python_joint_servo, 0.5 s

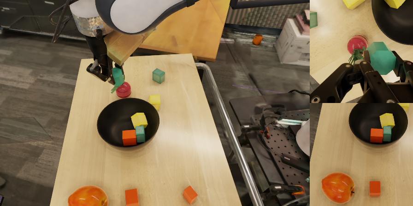R joints -10 25 2 -87 -10 109 32, 655 -137 141, -8 -14 -99, 60 78 -16, 37. Camera 594 339 552, -7 -66 -75, -99 10 0
arm.servo_j([-0.181, 0.443, 0.033, -1.513, -0.176, 1.900, 0.564])
arm.gripper.move(0.037)

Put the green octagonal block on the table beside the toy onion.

arm.servo_j([-0.213, 0.475, 0.040, -1.433, -0.132, 1.830, 0.498])
arm.gripper.move(0.000)
